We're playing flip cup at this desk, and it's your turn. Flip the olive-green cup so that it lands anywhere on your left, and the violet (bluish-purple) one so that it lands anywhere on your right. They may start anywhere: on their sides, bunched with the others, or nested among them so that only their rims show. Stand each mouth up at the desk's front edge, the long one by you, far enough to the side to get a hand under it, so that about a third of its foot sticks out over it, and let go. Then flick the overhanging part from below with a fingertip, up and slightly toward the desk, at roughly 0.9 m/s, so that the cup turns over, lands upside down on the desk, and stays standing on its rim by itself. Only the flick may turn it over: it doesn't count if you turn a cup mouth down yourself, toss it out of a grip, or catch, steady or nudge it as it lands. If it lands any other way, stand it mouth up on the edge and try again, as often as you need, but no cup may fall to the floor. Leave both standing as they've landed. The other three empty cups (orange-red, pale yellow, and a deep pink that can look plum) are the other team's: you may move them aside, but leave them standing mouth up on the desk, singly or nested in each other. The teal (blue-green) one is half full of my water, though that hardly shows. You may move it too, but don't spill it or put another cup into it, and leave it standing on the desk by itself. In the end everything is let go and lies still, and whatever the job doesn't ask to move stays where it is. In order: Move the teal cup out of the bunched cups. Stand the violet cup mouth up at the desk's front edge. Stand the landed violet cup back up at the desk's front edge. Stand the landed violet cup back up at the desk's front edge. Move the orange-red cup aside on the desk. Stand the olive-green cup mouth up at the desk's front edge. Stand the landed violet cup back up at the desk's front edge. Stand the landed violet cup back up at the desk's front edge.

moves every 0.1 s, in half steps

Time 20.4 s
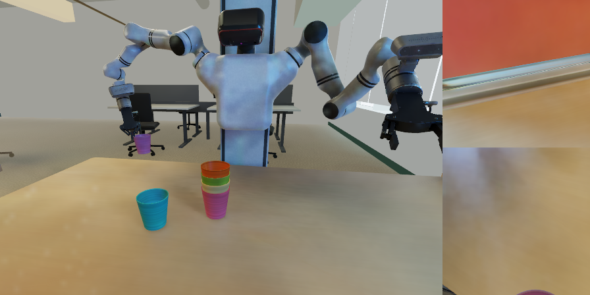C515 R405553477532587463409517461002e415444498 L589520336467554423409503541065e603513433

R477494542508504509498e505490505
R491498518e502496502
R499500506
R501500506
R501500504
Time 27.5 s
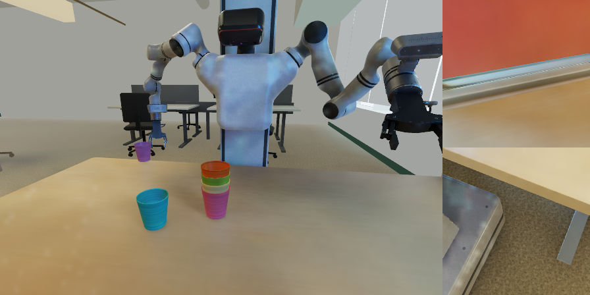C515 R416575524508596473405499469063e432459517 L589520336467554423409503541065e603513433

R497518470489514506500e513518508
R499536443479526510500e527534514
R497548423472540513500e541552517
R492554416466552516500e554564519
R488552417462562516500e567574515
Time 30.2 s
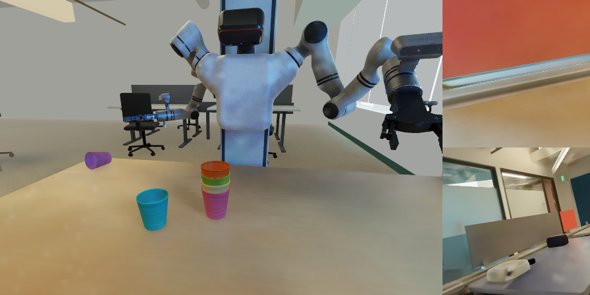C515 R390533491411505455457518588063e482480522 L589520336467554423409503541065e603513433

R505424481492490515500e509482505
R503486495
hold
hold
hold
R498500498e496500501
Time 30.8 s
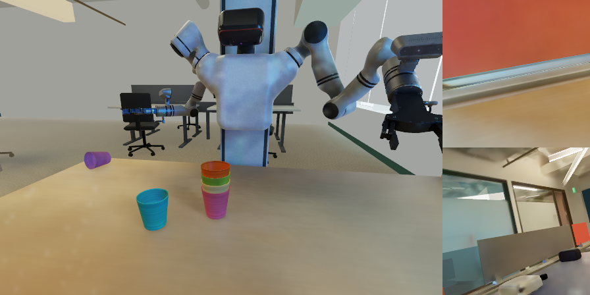C515 R391523489413497451452518586063e482477523 L589520336467554423409503541065e603513433

R489506494497498494500e490500502
R474514488492498489500e480502503
R461522482487498484500e470502505
R449528476482498477500e461504507
R440534467479498473500e452502506
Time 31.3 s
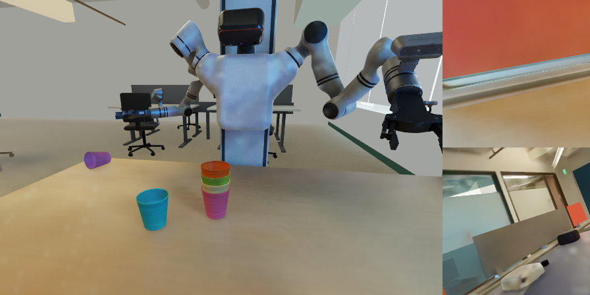C515 R382529485413505450455535582063e476477524 L589520336467554423409503541065e603513433

R434538458477498469500e444504503
R430540447472498464500e438502502
R431540437471498460500e433500499
R435542424471498458500e430500495
R438540411470498454500e425500490
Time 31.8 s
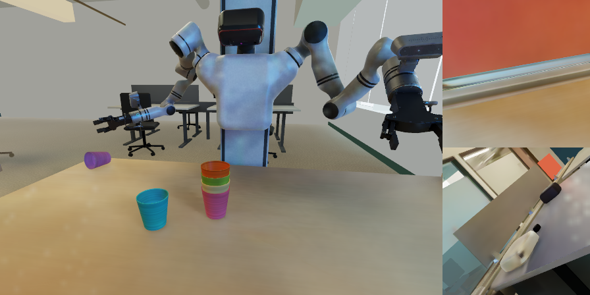C515 R367538473417519447471566570063e462478524 L589520336467554423409503541065e603513433

R447538399469498450500e423498487
R460534391471498450500e422494481
R473534385473498448500e421494477
R486526381475498447500e422492472
R500520378479498449500e426488468
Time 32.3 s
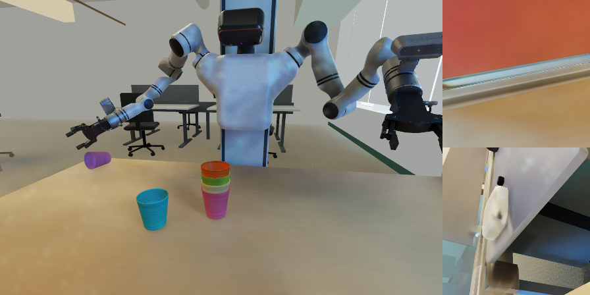C515 R358548443434543439514588546063e441476518 L589520336467554423409503541065e603513433

R514514378483498448500e429488465
R527510384485498448500e435486462
R537504392490498453500e439484462
R545500403495496458500e447484462
R551496415497496460500e449478462
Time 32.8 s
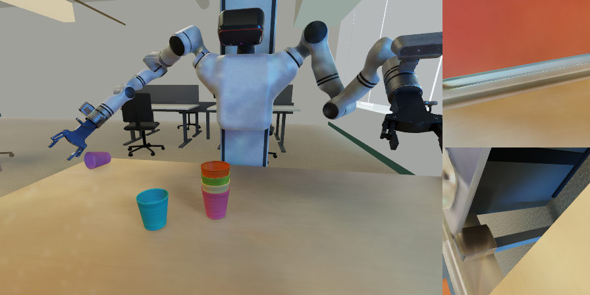C515 R365550418455559433548579537063e427473510 L589520336467554423409503541065e603513433

R553496428500498462500e458478464
R551492441501500467500e464482467
R545492454502498475500e473484472
R537492465505498483500e478488477
R528492475504500485500e485490482
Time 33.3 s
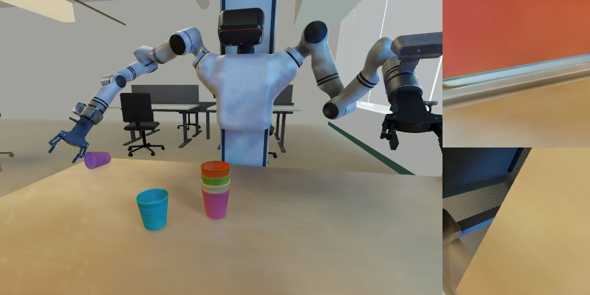C515 R378549404473571434570561537063e419469502 L589520336467554423409503541065e603513433

R516494485503498493500e490494489
R505498493e495498495
R501500496
hold
hold
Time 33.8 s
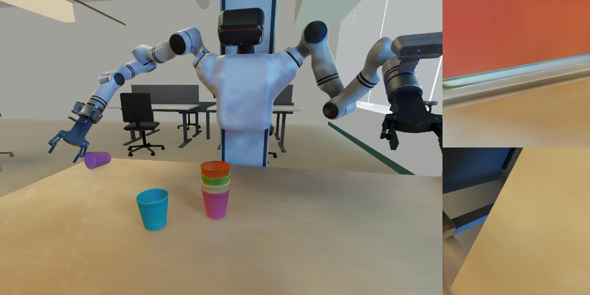C515 R380549403475572435571559538063e418468501 L589520336467554423409503541065e603513433

hold
R498504502e500502498
R491516510506504497500e497506492
R481532517513510492500e491510483
R471542523519514491500e488516474
R465550532522520488500e484520466
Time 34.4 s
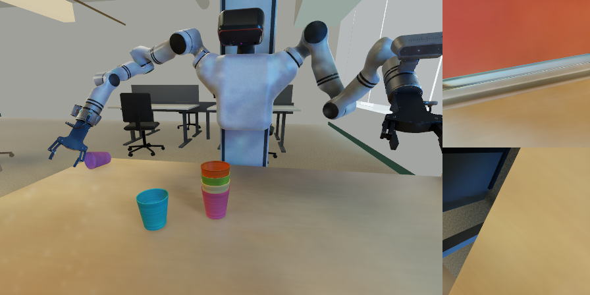C515 R376555406475578443576553538063e416470498 L589520336467554423409503541065e603513433

R462554541526526488500e483522460
R460556551530530485500e482522452
R461552559532536485500e481522446
R466544566534542484500e482522442
R477534571536544486500e484520438
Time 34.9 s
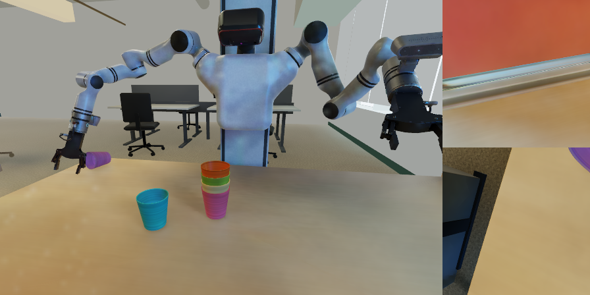C515 R365569424474594480593530519063e412475485 L589520336467554423409503541065e603513433

R486524573536548488500e487518435
R496512572535548488500e489514437
R508500570533548490500e492510439
R519490564531546493500e494508442
R525484555529540493500e497506446
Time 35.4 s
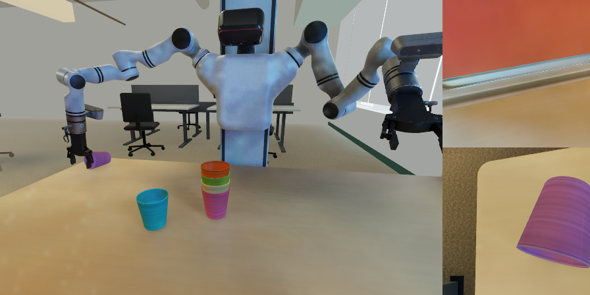C515 R365570443482596520596521484063e409478470 L589520336467554423409503541065e603513433

R528480546527536493500e500504449
R526478536522530496500e501502457
R524482522516522497500e501502471
R516488513510512498500e501502484
R507496503e501500494
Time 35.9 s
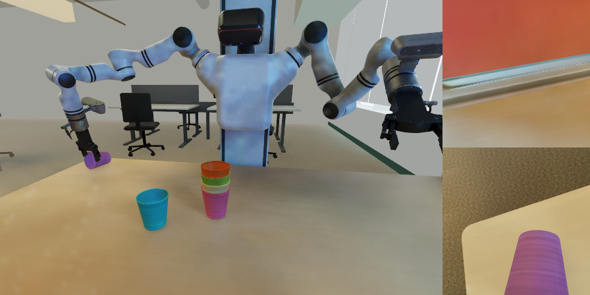C515 R370566451490592537592523467063e409479461 L589520336467554423409503541065e603513433

hold
hold
hold
hold
R501516504500498500460
R502530510500498500460
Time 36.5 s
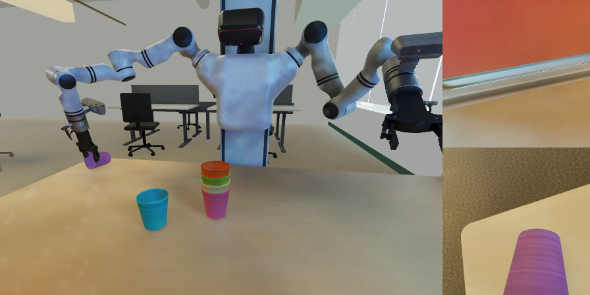C515 R370567451490592537592523468042e410479461 L589520336467554423409503541065e603513433

R503538518500498500470
R501534518500498500489
R500524514
R500518510
R497518509
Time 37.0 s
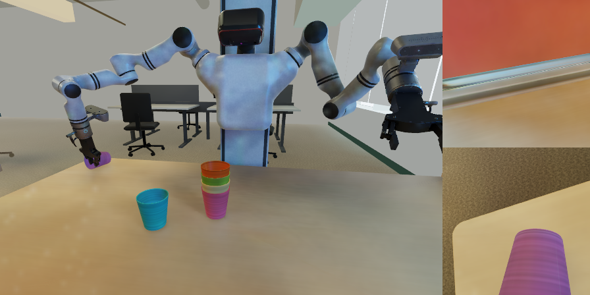C515 R370573453490593536592523469022e411482463 L589520336467554423409503541065e603513433

R498516511
R499514506
R499514506
R499516508
R499514506
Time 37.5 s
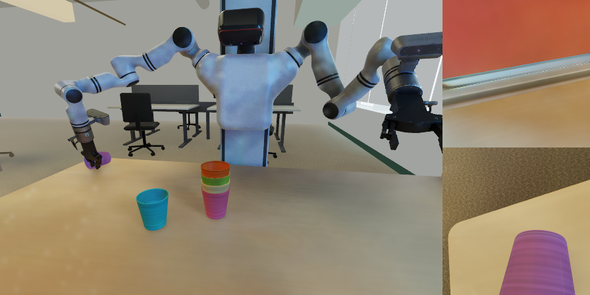C515 R370578456490593537592523468022e412484462 L589520336467554423409503541065e603513433

R498506502
hold
hold
hold
R500500502500498500478
